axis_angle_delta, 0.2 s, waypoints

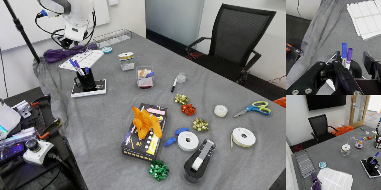R 401 78 279, -18 65 -74, 97 25 -1, 44. Camera 268 -735 604, 40 63 -67, 81 -58 -5

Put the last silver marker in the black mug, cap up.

done
